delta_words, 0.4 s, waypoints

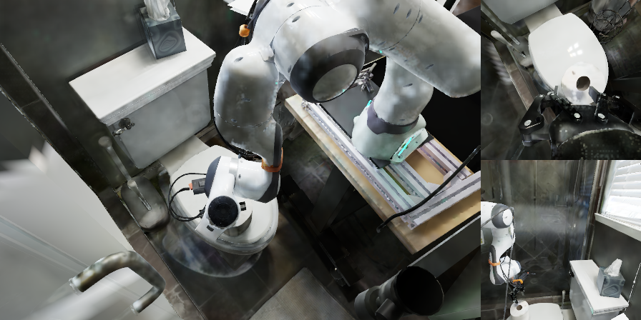R -58 963 406, -5 92 39, 98 -3 19, 77. Camera 1161, 0 85 53, 100 0 0

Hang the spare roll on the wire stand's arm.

R left 7 down 51 away 15 tipnear 1 ccw 3 tipleft 1 close 1
